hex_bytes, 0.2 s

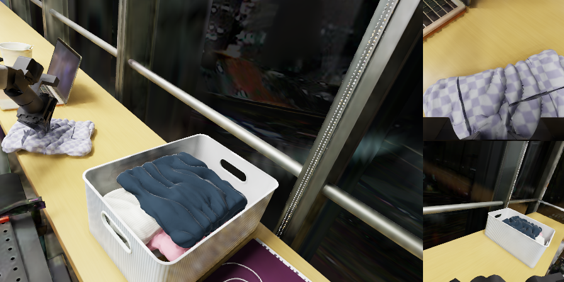R -462 516 792, 3 77 64, 100 0 -5, 31. Camera 551, 10 48 87, 98 -21 0

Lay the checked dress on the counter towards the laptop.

7E17F87F88027E07FB40E
